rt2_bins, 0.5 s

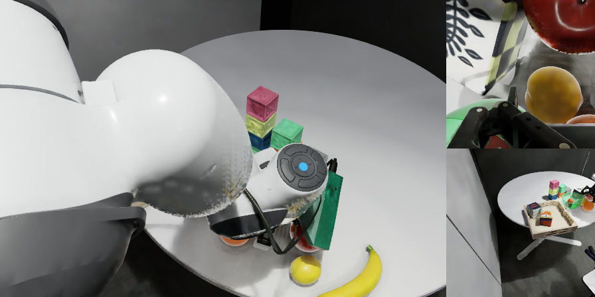R 592 -181 29, 27 27 -92, -88 -31 -35, 80. Camera 162 -402 746, 54 42 -73, 62 -79 0

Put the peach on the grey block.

0 128 128 128 128 128 128 139
